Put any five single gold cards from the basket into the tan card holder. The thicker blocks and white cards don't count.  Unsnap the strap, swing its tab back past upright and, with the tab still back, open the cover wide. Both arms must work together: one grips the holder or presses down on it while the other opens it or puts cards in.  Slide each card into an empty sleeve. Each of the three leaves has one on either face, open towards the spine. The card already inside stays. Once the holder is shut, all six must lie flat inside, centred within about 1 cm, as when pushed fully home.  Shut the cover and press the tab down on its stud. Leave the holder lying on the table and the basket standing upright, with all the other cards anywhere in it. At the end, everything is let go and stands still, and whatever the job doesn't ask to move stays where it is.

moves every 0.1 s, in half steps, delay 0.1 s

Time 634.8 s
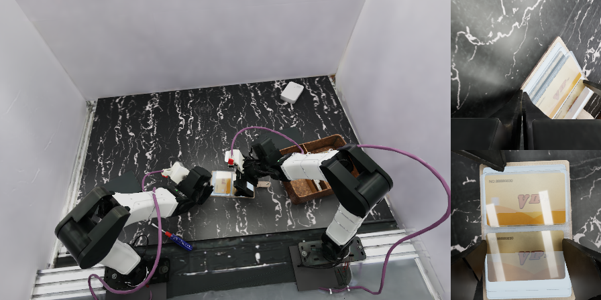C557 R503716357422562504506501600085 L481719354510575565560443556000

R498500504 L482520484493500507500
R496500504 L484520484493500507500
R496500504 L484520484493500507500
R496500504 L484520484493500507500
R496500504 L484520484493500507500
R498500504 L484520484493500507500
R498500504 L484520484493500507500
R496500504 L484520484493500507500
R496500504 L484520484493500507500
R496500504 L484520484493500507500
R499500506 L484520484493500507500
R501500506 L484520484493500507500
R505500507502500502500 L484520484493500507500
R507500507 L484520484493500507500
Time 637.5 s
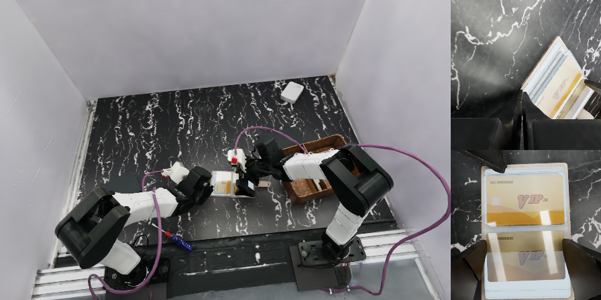C557 R503716358419558503504501600085 L481719354511575565560443556000

R510502503 L483518486493500507500
R508502503 L483518486493500507500
R508502503 L483518486493500507500
R508502503 L483518486493500507500
R508502503 L483518486493500507500
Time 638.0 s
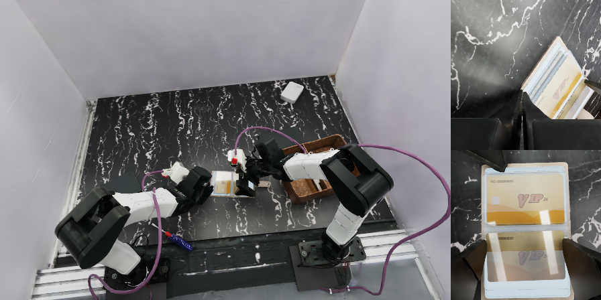C557 R504716358419559503504501600085 L481719354511575565560443556000

R506502503 L483518486493500507500
R506504503 L483518486493500507500
R504504500 L483518486493500507500
R502504500 L483518486493500509500
R502502500 L483518486493500509500
